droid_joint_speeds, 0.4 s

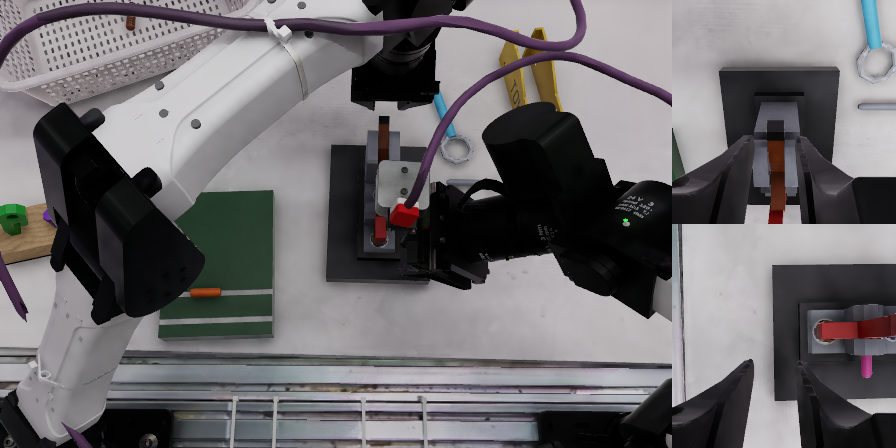R joints 39 70 42 -20 -35 -34, 184 -51 109, 6 78 -63, 100 -5 3, 26. L joints -47 131 134 -75 -18 -43, 352 -32 152, 44 -1 -90, -3 -100 0, 28. Camera -3 17 690, 36 1 -93, 1 -100 -1

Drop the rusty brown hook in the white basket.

[-0.48, 0.24, 0.18, -0.24, -0.29, -0.46, 0.68, 0.00, 0.00, 0.00, 0.00, 0.00, 0.00, 0.68]
